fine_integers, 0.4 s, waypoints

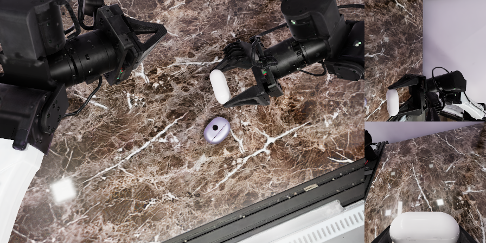R 276 -43 157, 4 90 -44, 98 -12 -15, 68. L 358 47 293, 18 -90 -40, 5 -40 92, 0. Camera 135 98 757, 18 -7 -98, -37 -93 0
27621,-4334,15711,-16758,-13440,-8904,6809,35792,4717,29345,19808,1678,1409,0

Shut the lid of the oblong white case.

25279,-4337,13202,-19529,-16334,-6245,2712,35456,4216,28187,20028,1516,817,0
